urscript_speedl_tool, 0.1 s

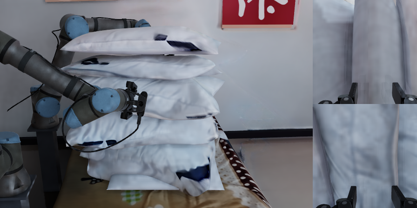R -82 463 1265, 25 35 90, -17 93 -31, 53. L 18 456 1715, 7 33 -94, -10 -94 -33, 52. Camera 950, 0 35 94, 100 0 0

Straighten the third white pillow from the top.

speedl(in_tool([0.020, 0.012, 0.004, 0.00, 0.00, 0.00]), a=5) # right
rq_move(102) # right
speedl(in_tool([-0.007, -0.011, 0.000, 0.00, 0.00, 0.00]), a=5) # left
rq_move(101) # left
